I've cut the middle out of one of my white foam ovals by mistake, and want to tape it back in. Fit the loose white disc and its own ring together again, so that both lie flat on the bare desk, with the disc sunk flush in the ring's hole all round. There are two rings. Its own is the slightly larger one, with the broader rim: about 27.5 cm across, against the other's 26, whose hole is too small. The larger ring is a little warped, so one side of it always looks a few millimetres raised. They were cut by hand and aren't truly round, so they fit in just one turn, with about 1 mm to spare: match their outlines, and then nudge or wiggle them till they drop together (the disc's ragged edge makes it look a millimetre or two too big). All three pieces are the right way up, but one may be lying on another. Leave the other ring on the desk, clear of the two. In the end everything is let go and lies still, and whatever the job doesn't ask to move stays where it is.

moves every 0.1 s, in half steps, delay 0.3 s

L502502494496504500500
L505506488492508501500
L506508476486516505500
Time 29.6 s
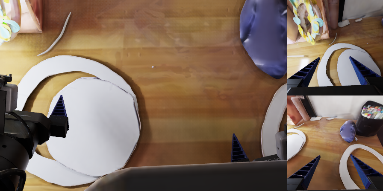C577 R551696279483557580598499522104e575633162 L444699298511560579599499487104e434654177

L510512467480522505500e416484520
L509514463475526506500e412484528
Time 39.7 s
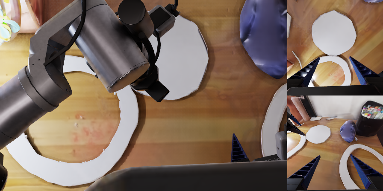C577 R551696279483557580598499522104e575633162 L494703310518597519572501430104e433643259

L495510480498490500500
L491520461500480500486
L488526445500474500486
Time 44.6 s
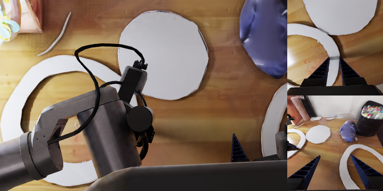C577 R551696279483557580598499522104e575633162 L488721286509597524594500467034e424650246

L500498494500500500468
L501496488
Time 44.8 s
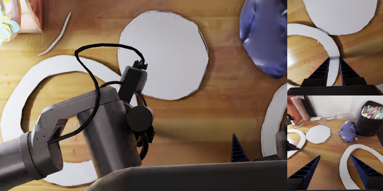C577 R551696279483557580598499522104e575633162 L488721286509597524594500467033e424650246

L503484480
L504474478500504500490
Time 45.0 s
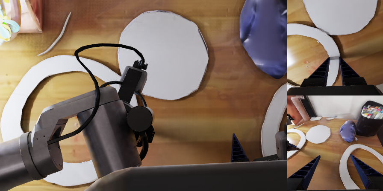C577 R551696279483557580598499522104e575633162 L488721285509597524594500467033e424650246

L511472487502516500490
L516476495502524500490
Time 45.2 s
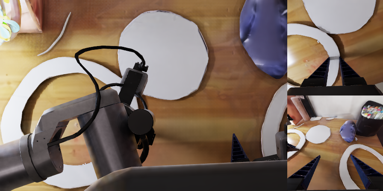C577 R551696279483557580598499522104e575633162 L488720284509597524594500467033e423650246

L520484503500530500490
L520490505500534500490
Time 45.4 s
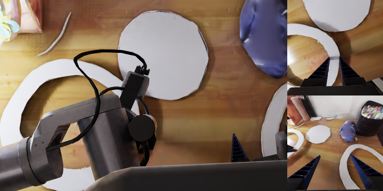C577 R551696279483557580598499522104e575633162 L489717282509597524593500464033e423649246

L520494507502534500490
L522496508500536500490
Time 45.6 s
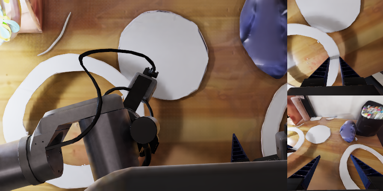C577 R551696279483557580598499522104e575633162 L491715281512597523589500455033e423648248

L520496507500536500490e502478528
L519494509502534500490
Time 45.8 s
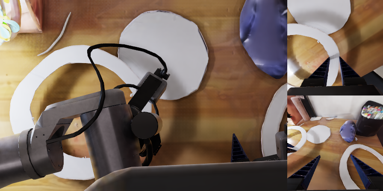C577 R551696279483557580598499522104e575633162 L494714282515597521582500443033e423647250

L520494507502534500490
L522494508500536500490
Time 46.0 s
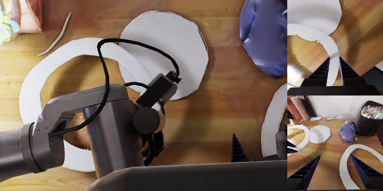C577 R551696279483557580598499522104e575633162 L496714282518597519574499432033e424645252

L522494508500536500490
L524494508502534500490
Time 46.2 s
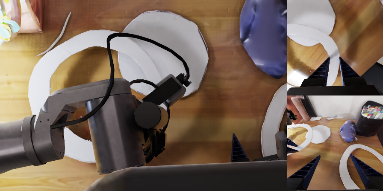C577 R551696279483557580598499522104e575633162 L498713282520597517564500423033e424643255

L524496506500534500490
L524494506500536500490
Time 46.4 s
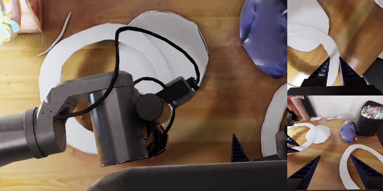C577 R551696279483557580598499522104e575633162 L501712283522597513553500415033e425641257

L522494508502536500490
L524494506500534500490
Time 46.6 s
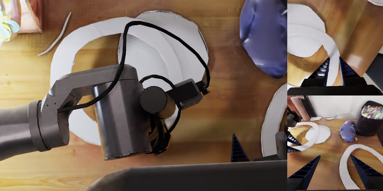C577 R551696279483557580598499522104e575633162 L503712283524597510541500409033e427639259

L522496506500532500490
L520496507502530500490
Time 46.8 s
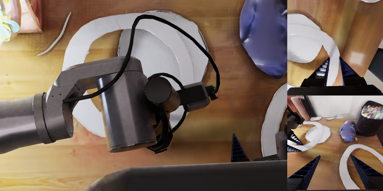C577 R551696279483557580598499522104e575633162 L505711284525597507528500404033e428638262

L514496505500522500490
L512496503500516500490e514502503
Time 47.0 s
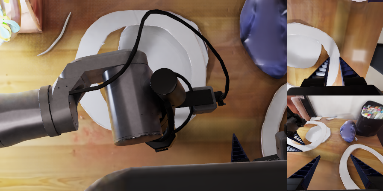C577 R551696279483557580598499522104e575633162 L508711284526597504515500401033e430636263

L512498505500516500490e514502501
L514498503500518500490
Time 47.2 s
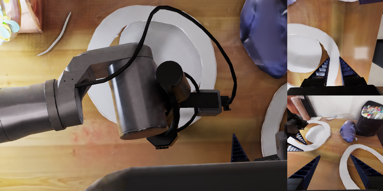C577 R551696279483557580598499522104e575633162 L510710284526597501505500400033e432635265

L510496505500514500490
L510496503500512500490
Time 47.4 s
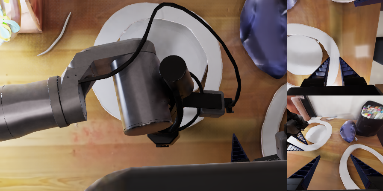C577 R551696279483557580598499522104e575633162 L511710285526597499498500400033e434635265

L508498503500512500490
L506498500500506500490
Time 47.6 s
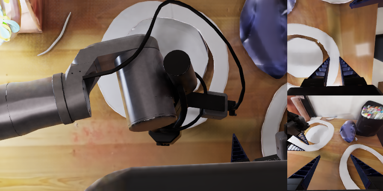C577 R551696279483557580598499522104e575633162 L512710285525597498492500400033e435635266

hold
hold
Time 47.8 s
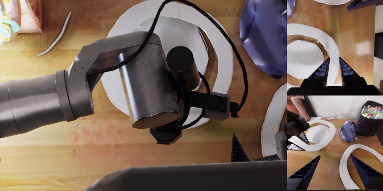C577 R551696279483557580598499522104e575633162 L513710285525597496488499401033e436634266

hold
L493508516
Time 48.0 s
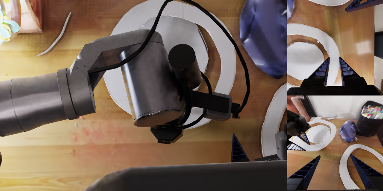C577 R551696279483557580598499522104e575633162 L513710285525597496486499401033e437634267

L488516529498500500490
L483518537496498500490
L485516539496498500490
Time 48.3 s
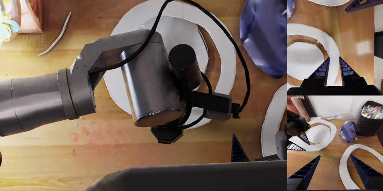C577 R551696279483557580598499522104e575633162 L513710285525597496486499401033e437634267

L487516537496500500490
L487516537496500500490
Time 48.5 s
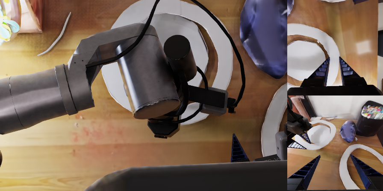C577 R551696279483557580598499522104e575633162 L511712289525597495485498401033e437634267

L490516523
L497514508
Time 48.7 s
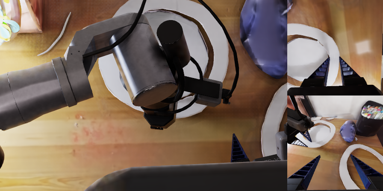C577 R551696279483557580598499522104e575633162 L510713292525597493485497401033e438633267

L502512498
L500512498
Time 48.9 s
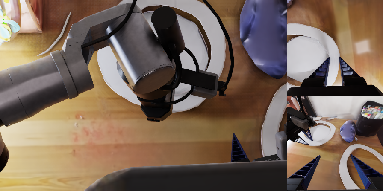C577 R551696279483557580598499522104e575633162 L508715296525596492485496401033e439633268

L499508492
L501504486
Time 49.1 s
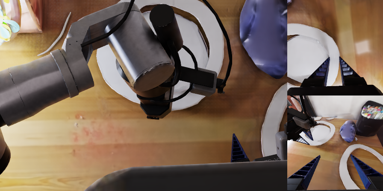C577 R551696279483557580598499522104e575633162 L509716296525596492485496401033e440633267

L499502488
L494504494
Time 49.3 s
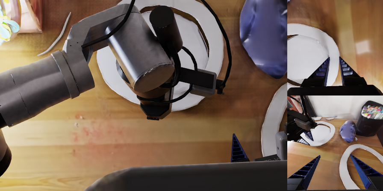C577 R551696279483557580598499522104e575633162 L509717296525596492486495401033e440634267

L498504496
L504504496
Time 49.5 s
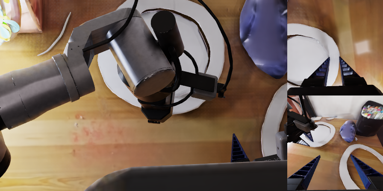C577 R551696279483557580598499522104e575633162 L509717294526596492485495401033e439634267

L500504494502500500490
L495504492
